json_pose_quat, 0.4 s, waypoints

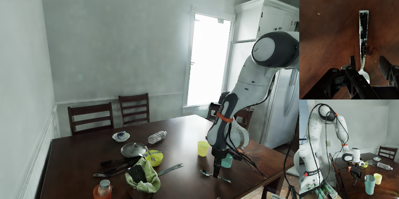R 326 -257 32, 0 0 -100, -20 98 0, 44. Camera 190 546 622, 59 -77 -24, -79 -61 3
{"arm": {"position": [0.326, -0.257, 0.032], "rotation": [0.001, 0.102, -0.995, -0.001], "gripper": 0.044}}

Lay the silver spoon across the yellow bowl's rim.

{"arm": {"position": [0.331, -0.260, 0.018], "rotation": [0.005, 0.104, -0.995, 0.001]}}
